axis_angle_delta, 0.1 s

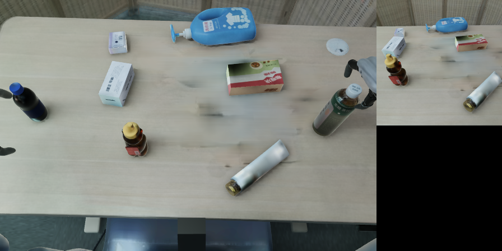R 438 -373 202, 10 41 -91, 95 23 20, 71, tips -46 78 125, -60 139 133, -60 81 85, -71 68 75, -75 71 47. L 285 391 256, 43 -38 -82, 90 14 41, 99, tips -9 65 137, 0 155 137, 8 93 80, 28 73 79, 49 83 86. Camera 11 7 834, 45 2 -89, 4 -100 0

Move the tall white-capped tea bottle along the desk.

right position: 0.0 0.0 0.0; gripper: 3.1; thumb: 0.3 0.9 -0.7; index: 0.0 -1.1 0.0
